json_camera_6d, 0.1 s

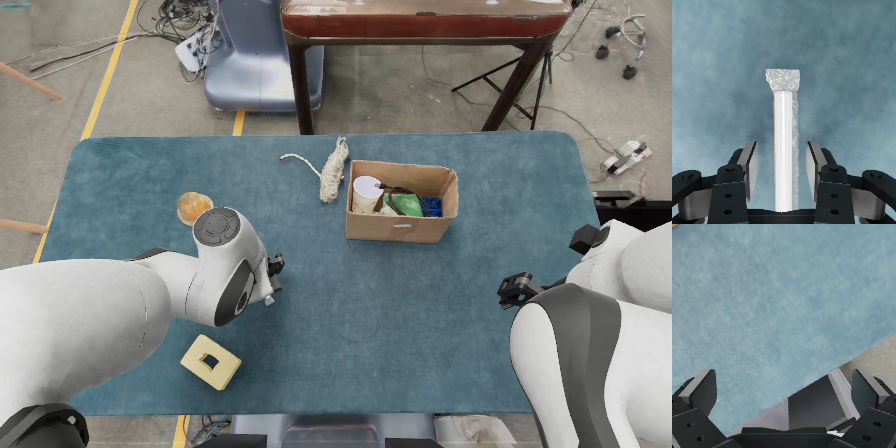R 296 142 545, 0 39 92, 84 50 -21, 85. L -174 128 849, 1 38 92, -92 37 -14, 32. Camera 863, -1 -39 -92
{"right": {"position": [0.296, 0.142, 0.545], "rotation": [0.547, -0.773, 0.322, 0.837, 0.503, -0.214], "gripper": 0.085}, "left": {"position": [-0.174, 0.128, 0.849], "rotation": [0.393, 0.849, -0.355, -0.920, 0.366, -0.142], "gripper": 0.032}}

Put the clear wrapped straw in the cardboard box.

{"right": {"position": [0.296, 0.142, 0.545], "rotation": [0.546, -0.773, 0.323, 0.838, 0.503, -0.212], "gripper": 0.085}, "left": {"position": [-0.174, 0.130, 0.852], "rotation": [0.392, 0.848, -0.356, -0.920, 0.366, -0.140], "gripper": 0.032}}
